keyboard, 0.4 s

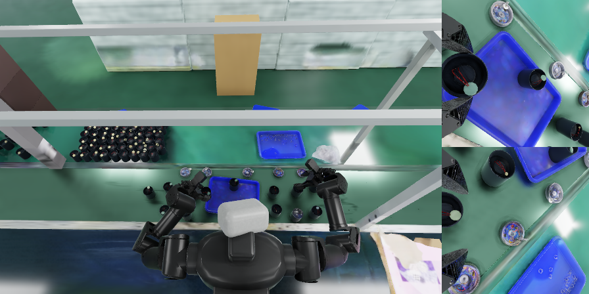R 438 1311 652, -43 83 36, 64 0 77, 81. L -117 1274 562, 46 83 32, 57 0 -82, 63. Camera 1420, -2 82 57, 100 3 0

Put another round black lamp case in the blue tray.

R> d89 f6 s3 e8 L> d111 f6 w20 e4 x41
